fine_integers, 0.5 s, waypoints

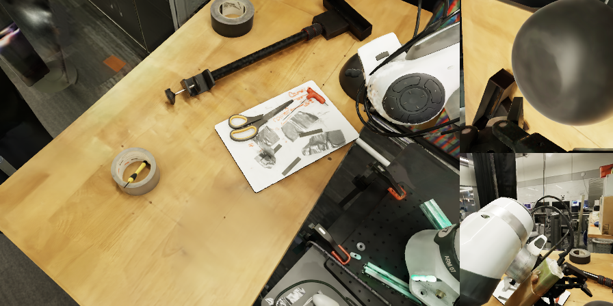R 369 -171 102, 33 -69 -65, -28 59 -76, 79. Camera 220 401 656, 35 -29 -89, -64 -77 0
36881,-17055,10246,-5898,26291,-12104,7920

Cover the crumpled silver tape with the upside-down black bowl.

36183,-17015,13785,-6083,26444,-11790,7920
